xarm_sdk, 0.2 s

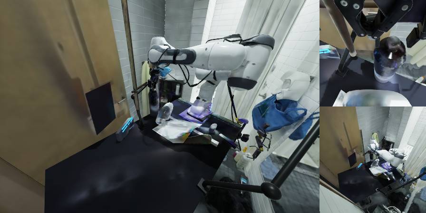R 290 336 247, 14 4 -99, 39 -92 2, 54. Camera -284 811 568, 60 -58 -55, -69 -72 0
arm.set_servo_cartesian([290.3, 336.2, 247.3, 179.1, -8.3, 22.9])
arm.set_gripper_position(549)

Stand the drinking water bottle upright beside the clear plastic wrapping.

arm.set_servo_cartesian([289.7, 336.2, 244.1, 180.1, -8.2, 24.3])
arm.set_gripper_position(553)
